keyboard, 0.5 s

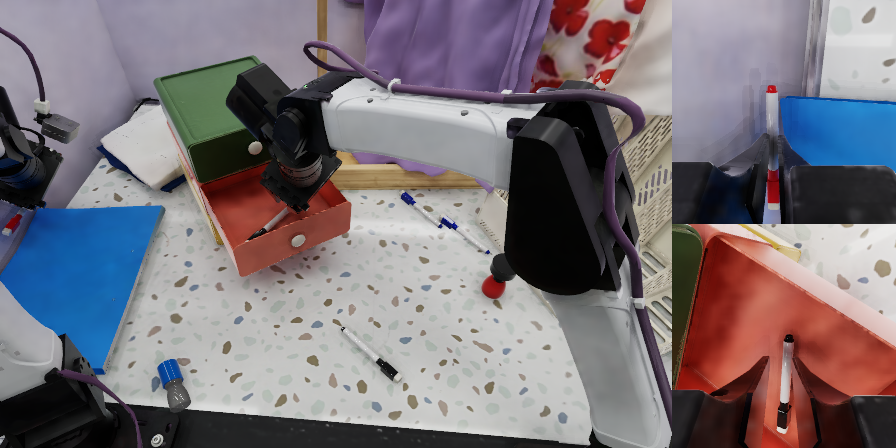R -68 457 459, -4 82 57, 78 38 -50, 22. L -527 507 498, -41 74 53, 87 50 -3, 8. Camera 568, 1 75 66, 100 -2 0

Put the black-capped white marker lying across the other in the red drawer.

R> d13 r65 s20 q2 l1 L> x8
